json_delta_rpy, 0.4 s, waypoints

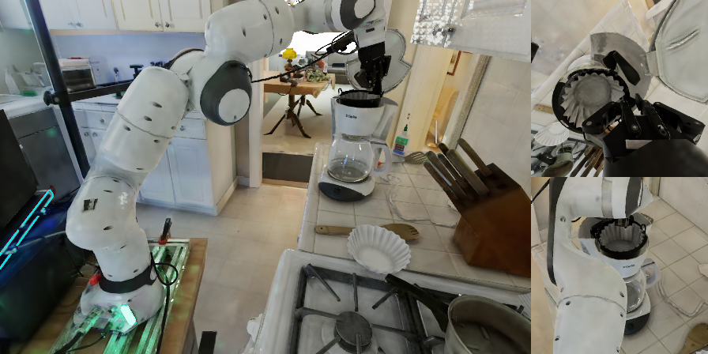R 688 389 331, 35 19 -92, 78 48 40, 25. Camera 330 -486 492, 1 88 -48, 100 -1 1

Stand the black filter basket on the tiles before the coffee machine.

{"arm": {"position": {"x": -2.2, "y": -3.2, "z": 19.3}, "rotation": {"roll": 1.7, "pitch": -1.7, "yaw": 0.0}, "grip": 0.00}}
